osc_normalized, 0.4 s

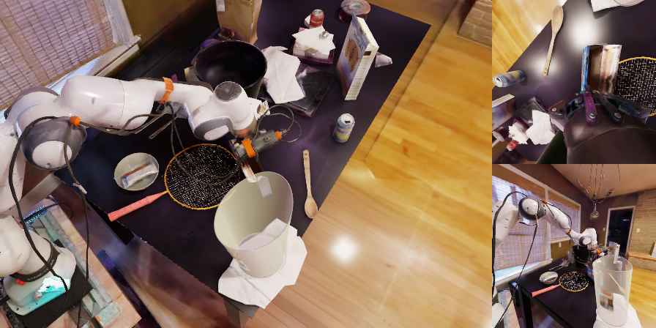R 727 -186 182, 24 -7 -97, -90 35 -25, 2. Camera 236 -654 1174, 37 38 -85, 72 -69 0

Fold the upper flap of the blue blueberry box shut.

[-0.001, -0.001, -0.001, 0.012, -0.001, -0.003, 0.95]
